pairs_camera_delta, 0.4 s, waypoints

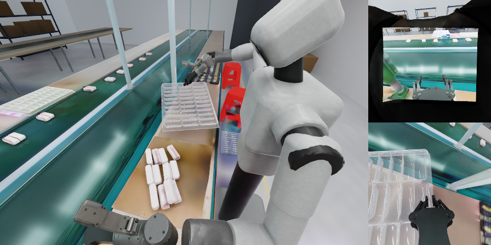R 2 -310 1176, -67 50 55, -11 -80 59, 12. L -295 299 403, -96 15 24, 10 -61 78, 72. Camera 684, 0 -79 -62

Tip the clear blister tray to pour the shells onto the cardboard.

R: position x=+27 y=+26 z=+39 rotation rx=-4.5 ry=+4.4 rz=+2.6 grip=-12 | L: position x=+0 y=+0 z=+0 rotation rx=+0.0 ry=-0.1 rz=+0.0
